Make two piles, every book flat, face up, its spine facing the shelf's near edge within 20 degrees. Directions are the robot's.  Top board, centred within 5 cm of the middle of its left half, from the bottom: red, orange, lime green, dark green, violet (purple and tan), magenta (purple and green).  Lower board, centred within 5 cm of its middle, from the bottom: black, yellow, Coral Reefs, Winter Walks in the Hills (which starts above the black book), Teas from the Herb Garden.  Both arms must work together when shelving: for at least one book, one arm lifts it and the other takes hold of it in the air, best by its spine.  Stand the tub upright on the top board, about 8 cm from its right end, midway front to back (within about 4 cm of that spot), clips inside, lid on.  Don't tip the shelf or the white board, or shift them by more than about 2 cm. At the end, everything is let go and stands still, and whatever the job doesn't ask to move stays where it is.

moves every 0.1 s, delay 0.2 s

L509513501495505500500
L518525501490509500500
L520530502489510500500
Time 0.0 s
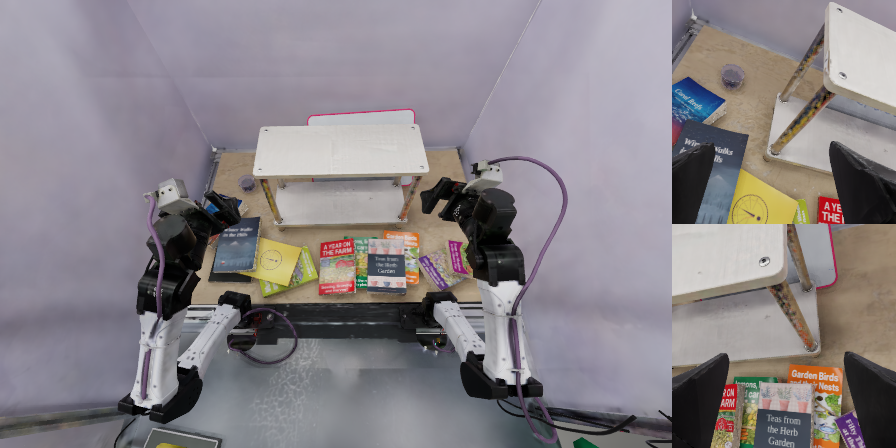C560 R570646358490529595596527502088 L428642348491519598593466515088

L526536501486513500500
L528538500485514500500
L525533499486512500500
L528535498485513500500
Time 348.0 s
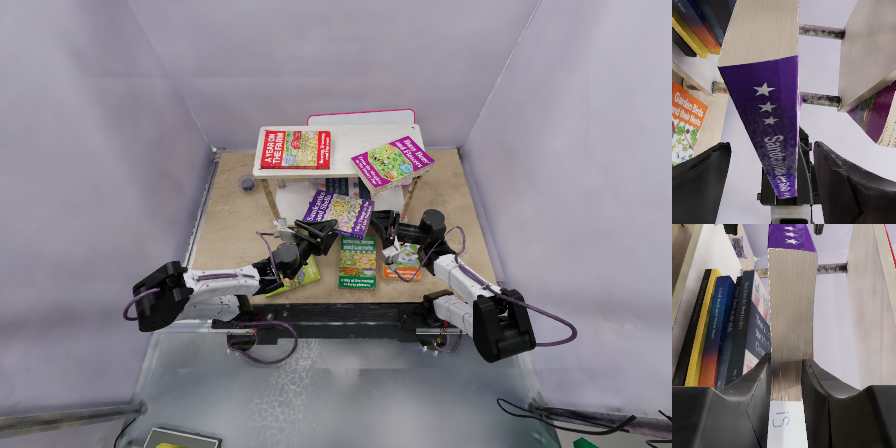C560 R525680359403506522496401512020 L501682353550510586499401512064

L500494503501501497484
L499496503
L500497501
hold
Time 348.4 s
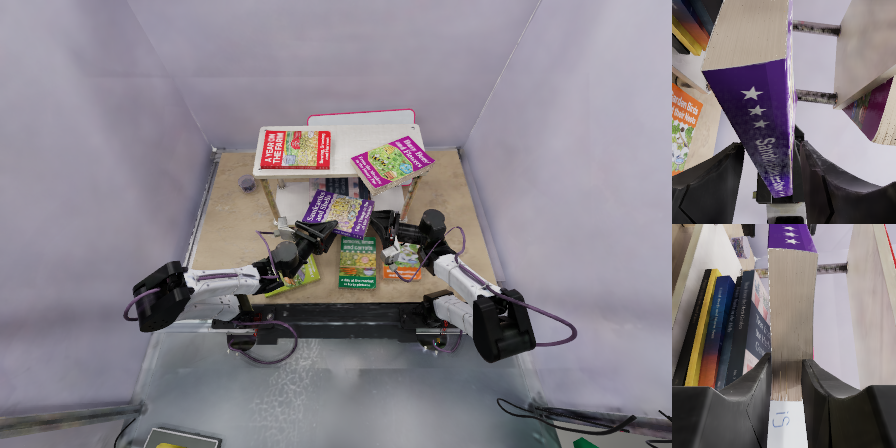C560 R525680359403506522496401512020 L501681354551509586498401511044

hold
L500501500500499500478
L500501500500499500478
L500501500500499500484
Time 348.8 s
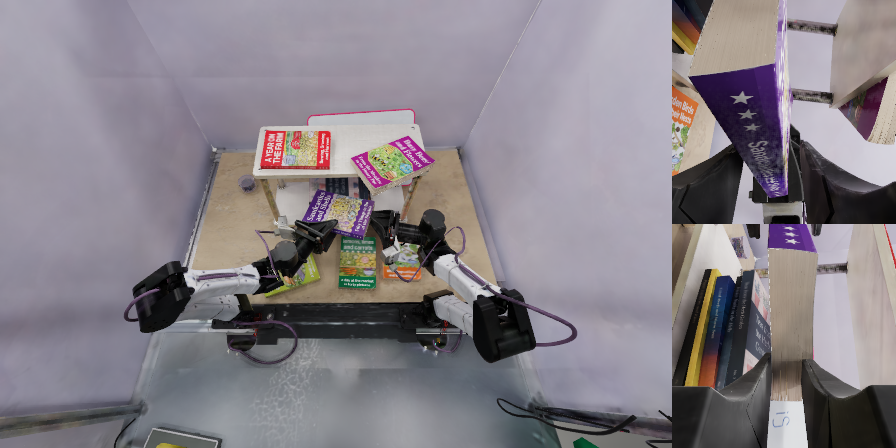C560 R525680359403506522496401512020 L501680354552507585497401511041

hold
hold
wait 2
L499501501500500500478
L499501500500500500478
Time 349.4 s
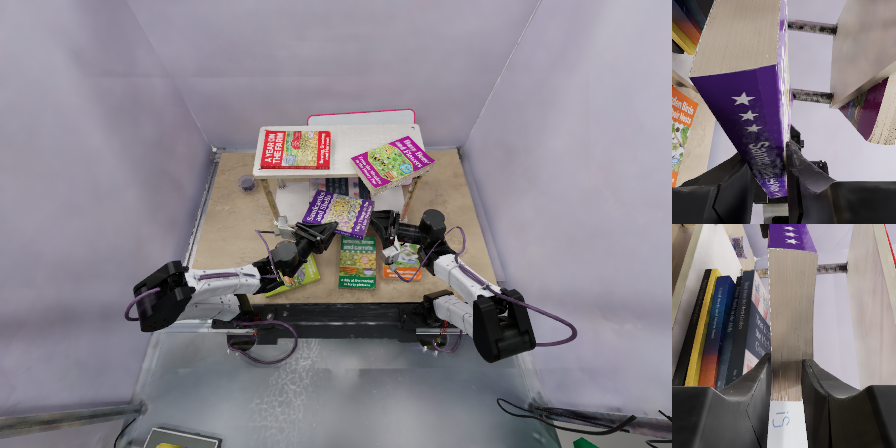C560 R525680359403506522496401512020 L502680354552507585497401511022

L499501500500500500481
L500501499500500500481
L499501500500500500481
hold
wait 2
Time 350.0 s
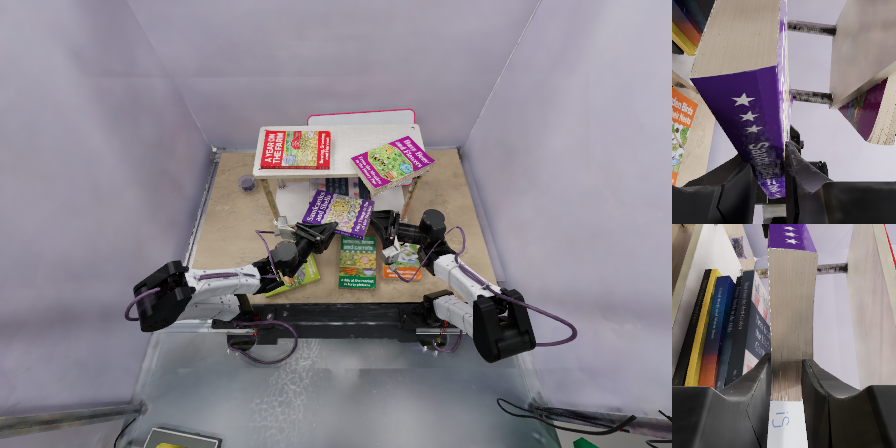C560 R525680359403506522496401512020 L501680354551507585496401511019

hold
R500500500500500500514
hold
hold
R500501500499500500491 L501498500
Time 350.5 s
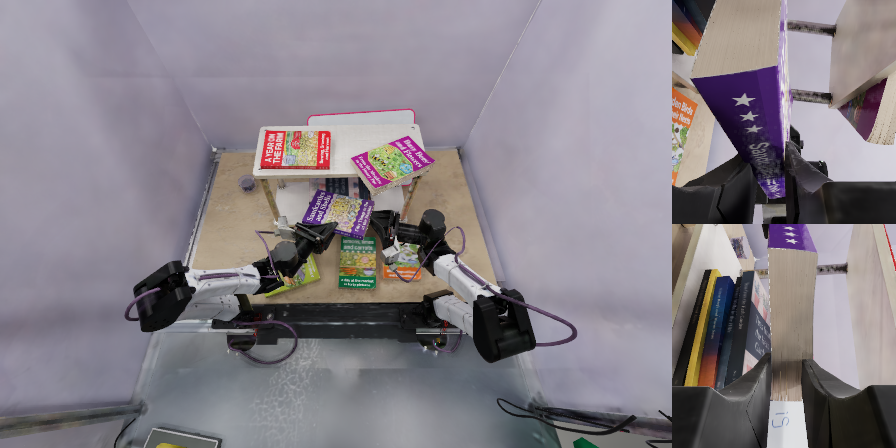C560 R524680359403506522496401511026 L501680354552507585496401511019

R500501500499500500490 L501497500
R500501500499500500492 L501498500
hold
hold
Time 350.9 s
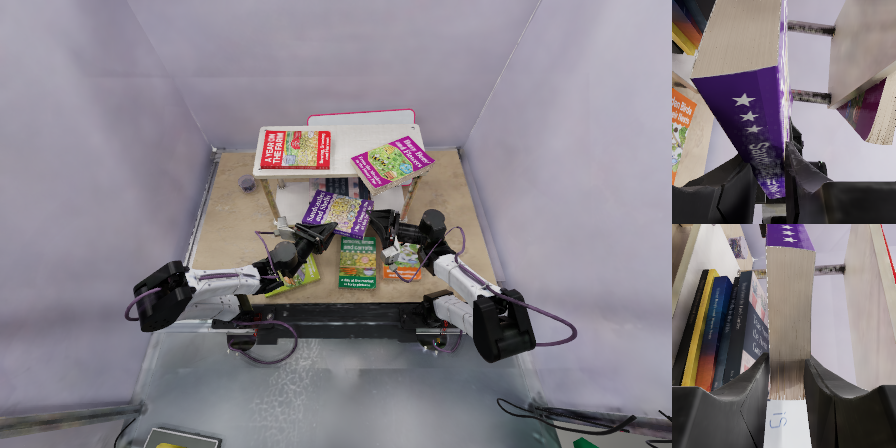C560 R524679359403506522496401510024 L501680354551507585495401511019

hold
R500502500499500500522
R500501500499500500522
R500501500500500500516
L501494501
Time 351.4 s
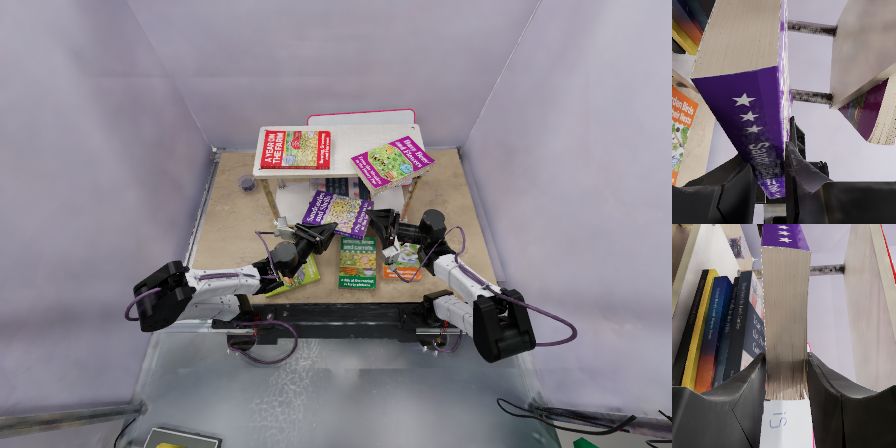C560 R524679359403506522496401510045 L501682354552509585498401512019

L501494501
L501494501
L501494500
R510501498 L501493501
R518501496 L501494501
R523501495 L500494501
R517503493 L500496500
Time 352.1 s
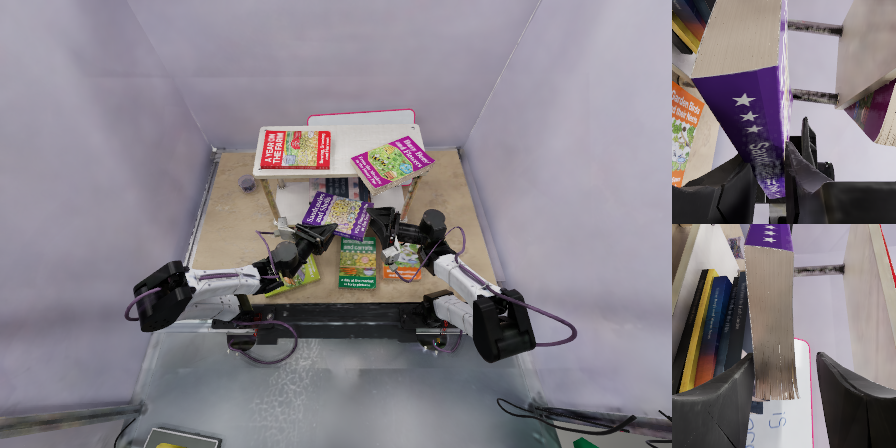C560 R526679360403505522497401510046 L501681354552509585498401511019

R513506492
R510508492497498499500
R510512491495498499500 L499496501
R509514491493497499500 L499495501500500497490
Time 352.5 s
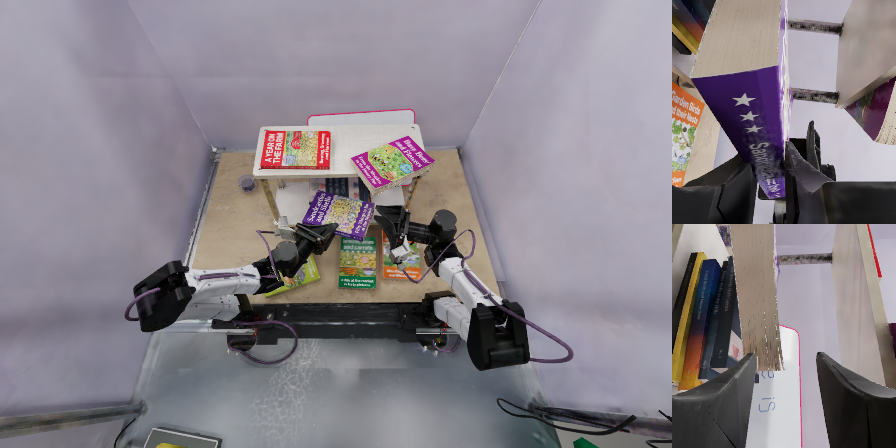C560 R532676360403504525498400506046 L502681354552509585499401511019

R508515491493497499500 L500495500500500497490
R508516491492497499500 L500495500500500497490
R508515491493497499500 L500495499500500497490
R505514492493497499500 L500495500
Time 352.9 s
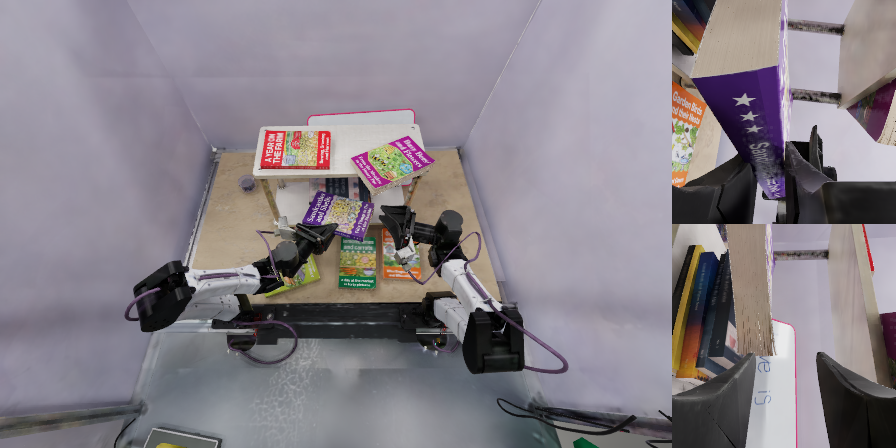C560 R535675359403504525498400505046 L501682354552509585500401511019

R502514493493497499500 L500495500
R499513494493497499500 L500495500
R499511495493498500500 L500496500
R500510495494498500500 L500496500
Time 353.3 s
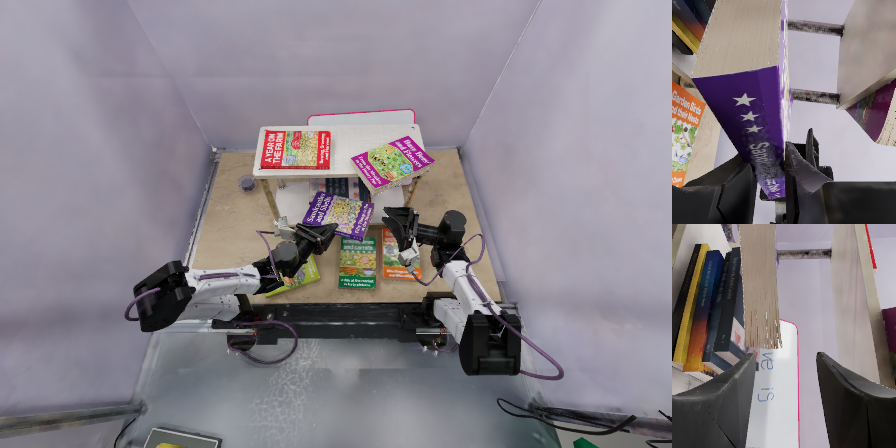C560 R537676358403505524497400506046 L501682354551509585499401512019

R500508496495498500500 L500496500
R500508496495499500500 L500496500
R500507497496499500500 L500497500
R500505498497499500500 L500497500
